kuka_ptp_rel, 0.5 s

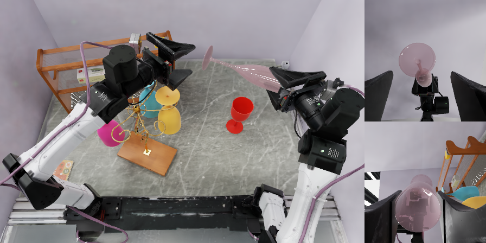R joints -21 45 73 -31 -39 87, 240 -256 457, 95 30 -4, -3 -3 -100, 53. L joints -43 80 90 -12 3 -88, 297 -30 465, 69 -72 -4, 1 -5 100, 89. Camera -189 -3 949, 51 -2 -86, -1 -100 2

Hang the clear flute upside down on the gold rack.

R: PTP_REL {A1 1.41, A2 -0.17, A3 -0.20, A4 0.48, A5 0.76, A6 1.04}
R: GRIP(38.5)
L: PTP_REL {A1 -0.20, A2 0.69, A3 -0.11, A4 1.44, A5 0.15, A6 -0.75}
L: GRIP(89.6)
